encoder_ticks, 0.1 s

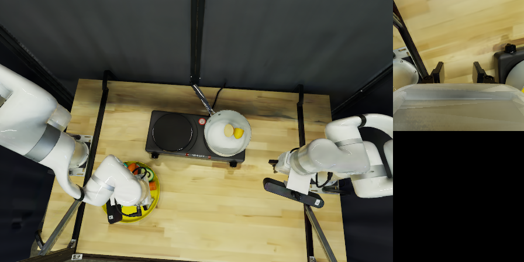R joints 11 -51 -21 1 71 -65, -45 -303 201, 0 0 -100, 26 96 0, 46. L joints -24 -7 -36 7 46 -224, -131 196 95, 11 3 -99, -96 -26 -12, 52. Camera -204 3 1084, 31 1 -95, 7 -100 1
2169,1468,1814,2055,2861,1314,46,1775,1970,1643,2131,2575,-506,52

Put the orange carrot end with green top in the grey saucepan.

2169,1468,1814,2055,2861,1314,46,1749,2037,1593,2188,2611,-565,49
